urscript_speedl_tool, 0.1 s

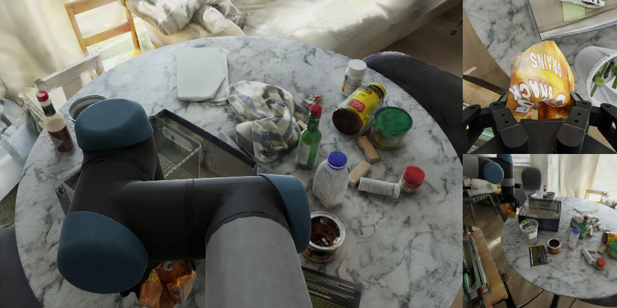R -97 607 277, 10 98 -15, 83 0 56, 65. Camera 806, 0 76 65, 100 0 0

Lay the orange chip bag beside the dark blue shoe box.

speedl(in_tool([0.004, 0.000, -0.002, 0.00, 0.00, 0.00]), a=5)
rq_move(61)
